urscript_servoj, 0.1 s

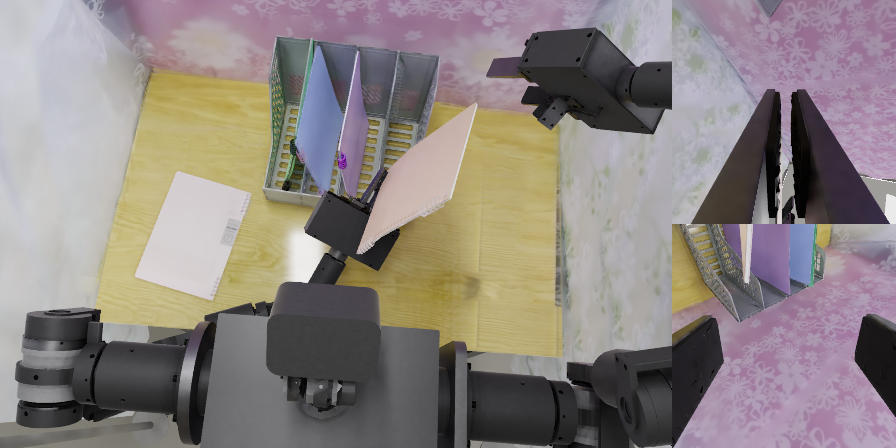R joints -82 -96 103 -71 31 -80 34, 402 -217 586, 43 51 -75, 11 79 60, 65. L joints 75 108 -22 -65 117 48 84, 391 -73 261, 82 -42 38, 31 89 32, 4. Camera -12 -12 1239, 30 2 -95, 8 -100 1
servoj([-1.4382, -1.6799, 1.7950, -1.2324, 0.5386, -1.3926, 0.5928]) # right
rq_move(63) # right
servoj([1.3088, 1.8876, -0.3771, -1.1383, 2.0375, 0.8294, 1.4713]) # left
rq_move(243) # left

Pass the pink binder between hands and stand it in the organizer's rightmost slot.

servoj([-1.2265, -1.7469, 1.9042, -1.4021, 0.5622, -1.4484, 0.7853]) # right
rq_move(255) # left
